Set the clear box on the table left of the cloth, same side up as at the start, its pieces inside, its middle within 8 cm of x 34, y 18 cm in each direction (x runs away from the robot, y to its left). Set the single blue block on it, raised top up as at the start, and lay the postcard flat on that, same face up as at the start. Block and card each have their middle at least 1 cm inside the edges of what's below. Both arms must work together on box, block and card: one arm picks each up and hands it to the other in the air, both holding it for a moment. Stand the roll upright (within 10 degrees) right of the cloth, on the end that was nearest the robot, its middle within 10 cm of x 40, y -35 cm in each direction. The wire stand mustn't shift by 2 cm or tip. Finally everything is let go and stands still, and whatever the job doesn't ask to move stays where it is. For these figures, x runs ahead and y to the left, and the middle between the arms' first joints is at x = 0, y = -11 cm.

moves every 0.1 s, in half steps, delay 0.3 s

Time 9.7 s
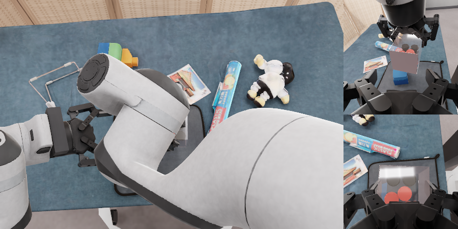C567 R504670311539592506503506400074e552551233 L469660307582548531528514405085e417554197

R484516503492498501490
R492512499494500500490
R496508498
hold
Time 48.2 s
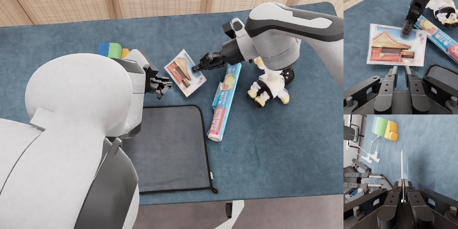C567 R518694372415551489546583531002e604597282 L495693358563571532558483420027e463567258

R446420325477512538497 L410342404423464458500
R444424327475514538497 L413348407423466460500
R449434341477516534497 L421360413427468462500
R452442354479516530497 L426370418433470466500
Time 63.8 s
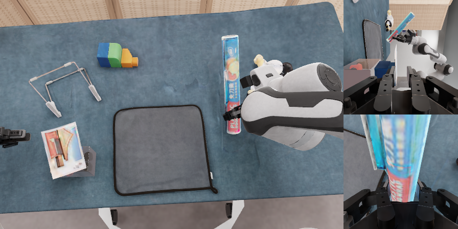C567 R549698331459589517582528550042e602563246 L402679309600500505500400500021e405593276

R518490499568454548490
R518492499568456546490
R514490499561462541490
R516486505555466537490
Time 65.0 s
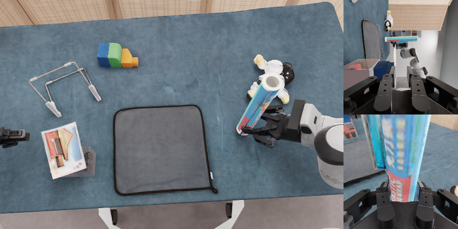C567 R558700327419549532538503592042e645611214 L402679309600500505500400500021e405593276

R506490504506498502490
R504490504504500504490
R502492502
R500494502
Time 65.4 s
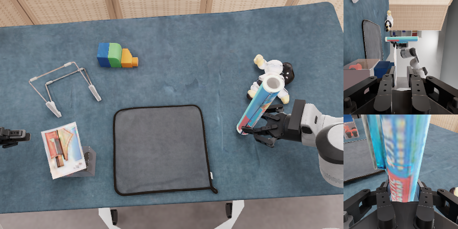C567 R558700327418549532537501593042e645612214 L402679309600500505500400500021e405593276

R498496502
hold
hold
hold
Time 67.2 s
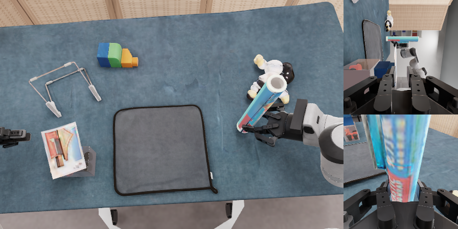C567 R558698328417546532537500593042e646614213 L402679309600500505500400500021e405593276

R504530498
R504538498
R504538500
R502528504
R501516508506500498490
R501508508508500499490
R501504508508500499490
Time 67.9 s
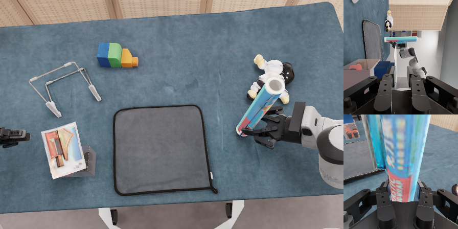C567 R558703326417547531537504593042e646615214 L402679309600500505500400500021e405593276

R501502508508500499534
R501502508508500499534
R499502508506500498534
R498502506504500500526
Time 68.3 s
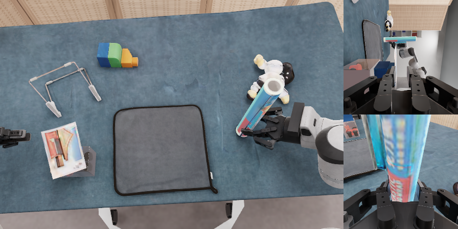C567 R558703326418548531536503593042e646615214 L402679309600500505500400500021e405593276

R496502504502500502513
R496502502
hold
hold
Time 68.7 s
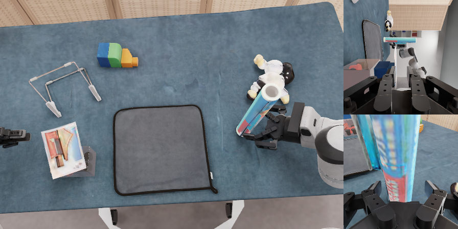C567 R559704327418548532536500593077e646615215 L402679309600500505500400500021e405593276

hold
hold
hold
hold
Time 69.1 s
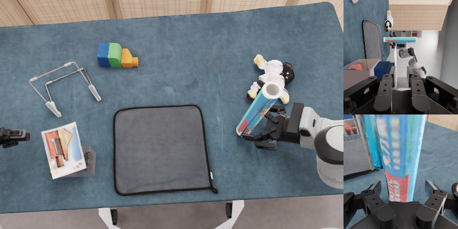C567 R558704327418547532536501593077e646616215 L402679309600500505500400500021e405593276

R519490493
R535482485
R558466475
R577452462
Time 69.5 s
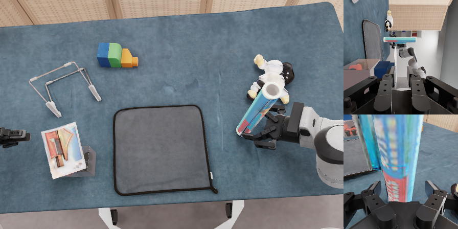C567 R558704328418547532537500593077e646617213 L402679309600500505500400500021e405593276

R582448459
R578450456e476468406
R557464461e478472430
R537476467496496496500
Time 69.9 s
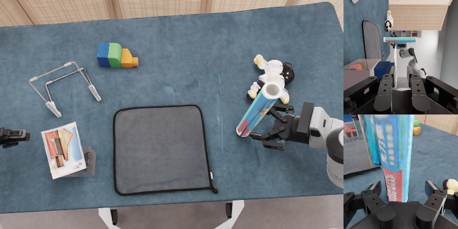C567 R567699326417545534538500593077e645616206 L402679309600500505500400500021e405593276

R516486477494496496500
R501492482494496498500
R497494486494496498500
R495494484494496498500
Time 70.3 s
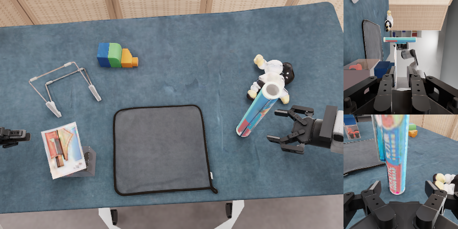C567 R575695323418545535538498592077e643615197 L402679309600500505500400500021e405593276

R495494484494496498500
R495494484494496498500
R497496486494496498500
R501498488494498498500
R503500488494500496500
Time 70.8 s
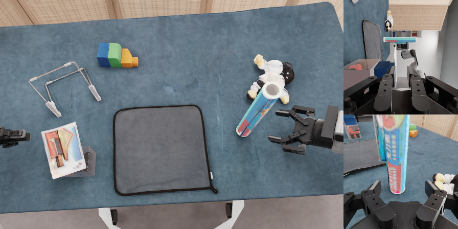C567 R575695322417545534537498593077e643615196 L402679309600500505500400500021e405593276

R505502490494500496500
R503504490
R499502492
R496502496
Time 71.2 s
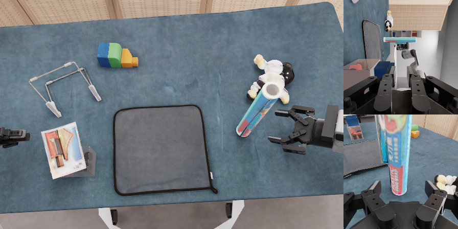C567 R575694322417546533537499593077e642614196 L402679309600500505500400500021e405593276

hold
hold
R500498504
R502498504
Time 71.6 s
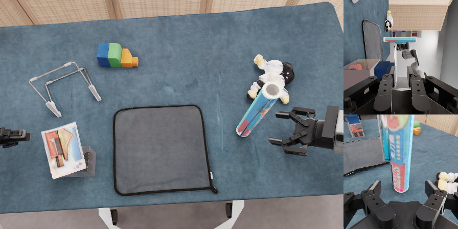C567 R575695320418548531536501593077e642612196 L402679309600500505500400500021e405593276

R502498504
R502498504
R500498506
R500498506
R500498506
R500498504
R498498504
R498498504
R498498504
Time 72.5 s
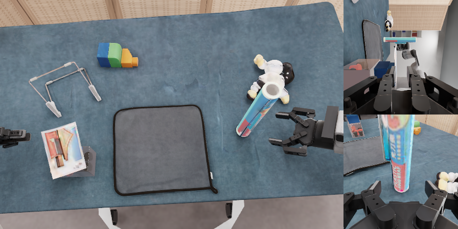C567 R575695320418548532536500593077e642612196 L402679309600500505500400500021e405593276

R498498502
R498498502
R498498502
R498498502
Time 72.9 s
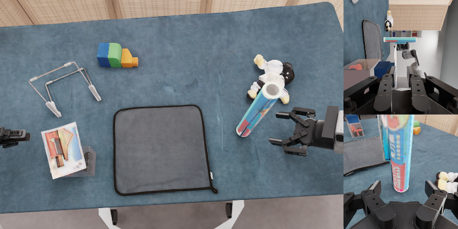C567 R575695320418548532536500593077e642612196 L402679309600500505500400500021e405593276

R498498502
R498498502
R498498502
R498498502
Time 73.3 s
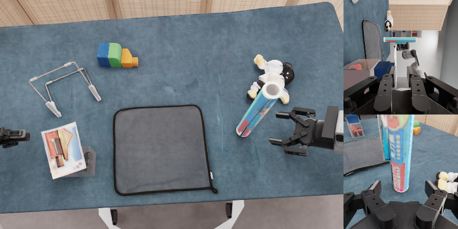C567 R575695320418548532536500593077e642612196 L402679309600500505500400500021e405593276

R498498502
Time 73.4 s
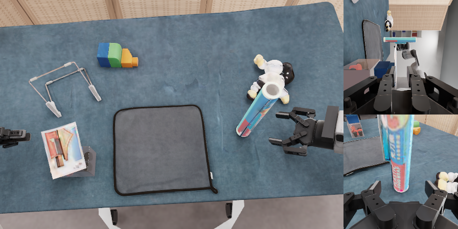C567 R575695320418548532536500593077e642612196 L402679309600500505500400500021e405593276

done
